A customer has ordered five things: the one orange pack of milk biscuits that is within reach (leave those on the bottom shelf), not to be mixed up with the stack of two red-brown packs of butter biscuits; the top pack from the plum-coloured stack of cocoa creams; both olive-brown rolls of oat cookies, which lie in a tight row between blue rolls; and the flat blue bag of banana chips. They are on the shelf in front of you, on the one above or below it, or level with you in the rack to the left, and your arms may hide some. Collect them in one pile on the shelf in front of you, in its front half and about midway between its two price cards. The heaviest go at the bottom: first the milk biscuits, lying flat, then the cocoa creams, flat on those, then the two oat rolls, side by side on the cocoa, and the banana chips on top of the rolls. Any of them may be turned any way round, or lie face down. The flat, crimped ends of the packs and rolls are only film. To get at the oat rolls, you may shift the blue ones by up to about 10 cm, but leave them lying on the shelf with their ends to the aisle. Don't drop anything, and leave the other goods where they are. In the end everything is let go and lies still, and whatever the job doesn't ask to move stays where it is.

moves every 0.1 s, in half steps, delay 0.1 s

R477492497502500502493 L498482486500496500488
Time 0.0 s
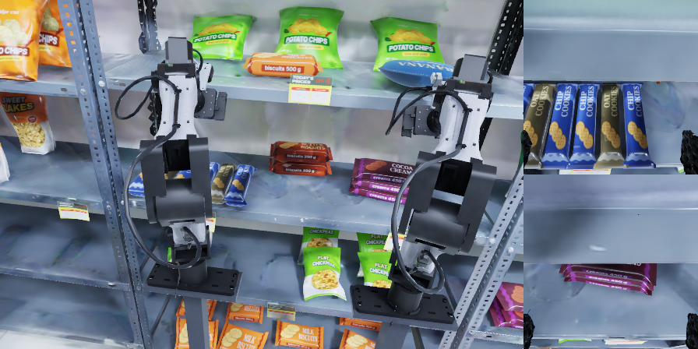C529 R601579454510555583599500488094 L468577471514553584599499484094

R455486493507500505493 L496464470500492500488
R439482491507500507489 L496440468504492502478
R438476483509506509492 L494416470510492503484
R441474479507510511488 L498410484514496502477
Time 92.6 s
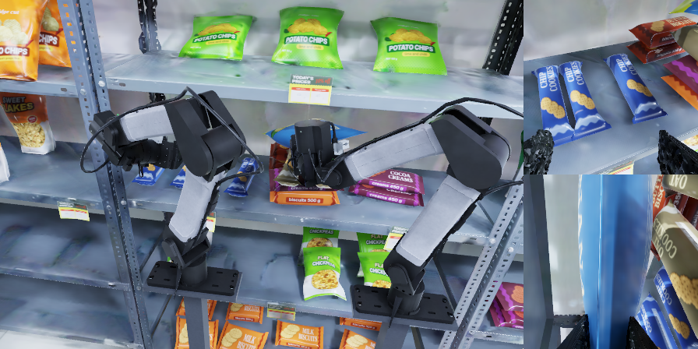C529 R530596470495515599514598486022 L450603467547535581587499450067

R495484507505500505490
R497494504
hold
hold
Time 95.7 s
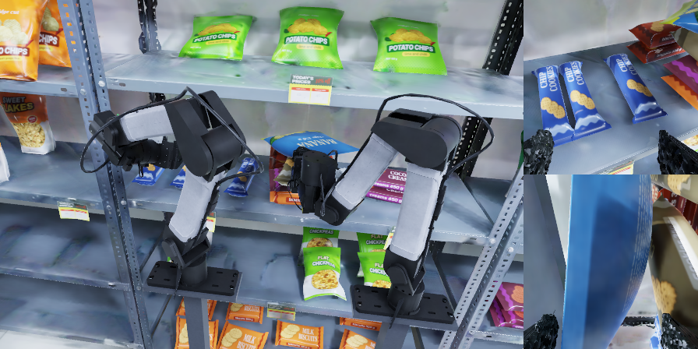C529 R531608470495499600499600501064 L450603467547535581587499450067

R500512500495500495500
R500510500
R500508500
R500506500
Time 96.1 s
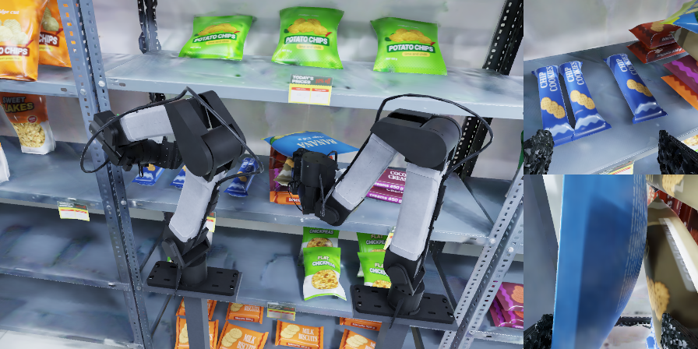C529 R531609470495500600500600500064 L450603467547535581587499450067

hold
hold
hold
hold
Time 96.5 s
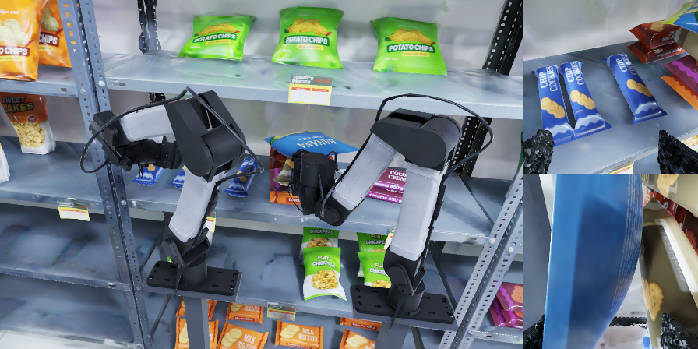C529 R531610470495502600502600499064 L450603467547535581587499450067

hold
hold
R500498500500500502527
R500498500500500502527
R500502500500500500515
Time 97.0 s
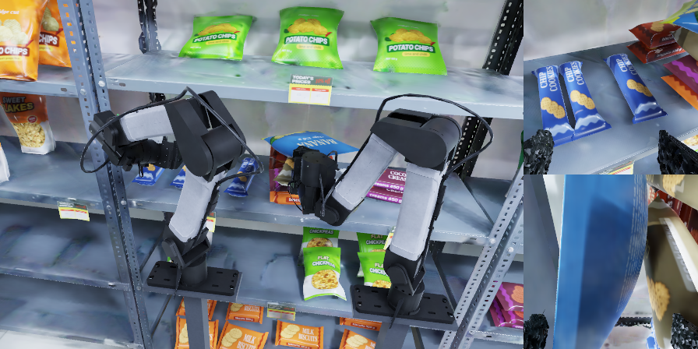C529 R531608470495499600499600501083 L450603467547535581587499450067

R500514500495500495500
R500516500495502495500
R500514500495502495500
R501512488495500495500
R501508474495500495500
R501504462495500495500
R504500451495502495500
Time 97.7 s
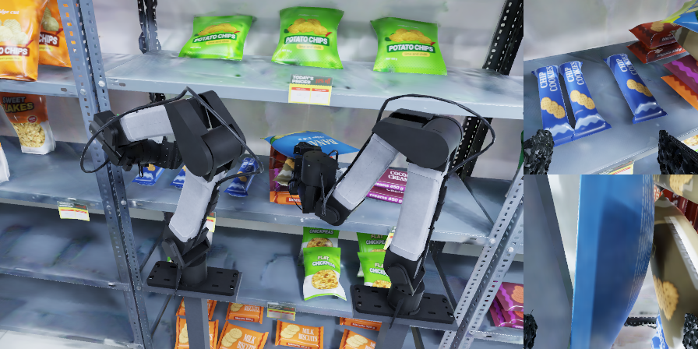C529 R531608469495499600498600501090 L450603467547535581587499450067

R508496449
R512484450498504502500
R518460447501506512500
R521452441502506516500
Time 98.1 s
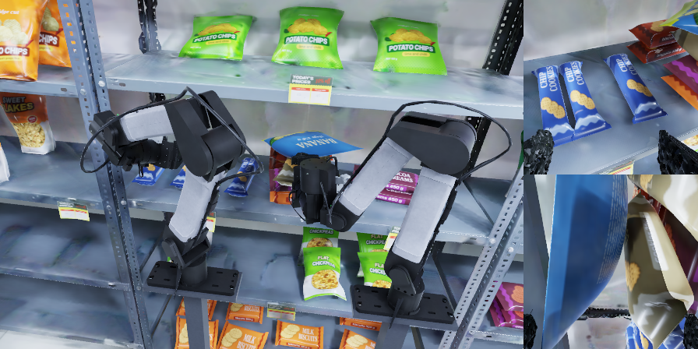C529 R531612461493506600508599494091 L450603467547535581587499450067

R521460457502506516500
R522472461499508512500
R520480463497508510500
R517476460497506512500
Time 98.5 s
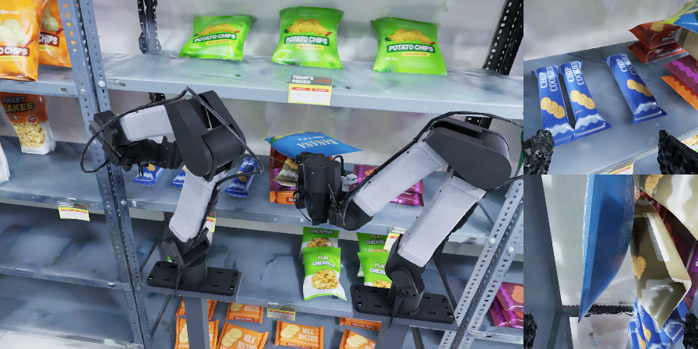C529 R533609454493508599508599492091 L450603467547535581587499450067

R519474472500506516500
R517476478502508514500
R514478480502506514500
R509474477502506516500
